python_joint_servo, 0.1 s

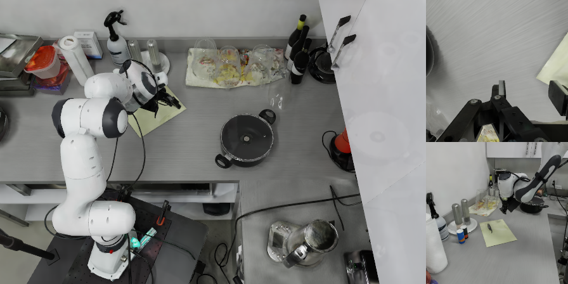R joints 20 33 -12 -111 -42 142 56, 644 30 114, 19 -46 -86, 23 88 -42, 53. Camera -122 -452 1474, 42 16 -89, 35 -94 0
arm.servo_j([0.357, 0.575, -0.205, -1.931, -0.725, 2.478, 0.972])
arm.gripper.move(0.053)

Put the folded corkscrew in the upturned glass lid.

arm.servo_j([0.294, 0.627, -0.112, -1.829, -0.539, 2.436, 0.915])
arm.gripper.move(0.052)
